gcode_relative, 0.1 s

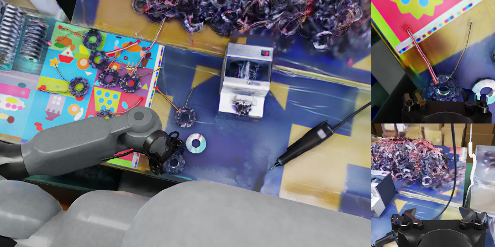R 297 -463 269, 78 28 -57, 34 -94 0, 89. L 188 69 22, -13 -22 -97, 87 -50 0, 72. Camera 108 12 1133, 18 4 -98, 23 -97 0

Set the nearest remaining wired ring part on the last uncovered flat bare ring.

T2 G91 G1 X-0.1 Y0.6 Z0.0 A0.0 B0.0 C0.0 S75.7
